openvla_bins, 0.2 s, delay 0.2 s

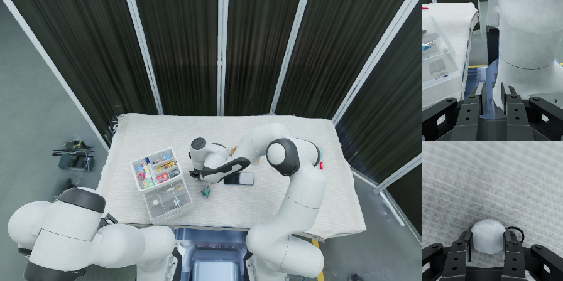R -48 199 1342, 2 57 82, 95 -27 16, 29. L -378 391 1017, 89 32 31, -10 82 -56, 20. Camera 1243, -2 -56 -83

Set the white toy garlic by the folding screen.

129 128 128 128 128 127 151 128 128 128 128 128 128 60
